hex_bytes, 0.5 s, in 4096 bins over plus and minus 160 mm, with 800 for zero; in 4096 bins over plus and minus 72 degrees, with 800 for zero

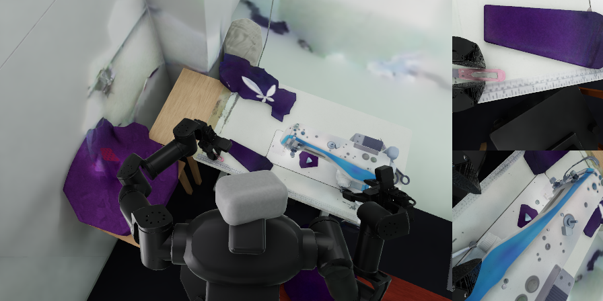R 519 1125 268, -19 84 52, 94 1 33, 92. L -23 1330 454, 26 95 -16, -53 1 -84, 18. Camera 1345, 1 94 34, 100 -2 0

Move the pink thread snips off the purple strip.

8008008008008008000008077F37F97F68037F98AE
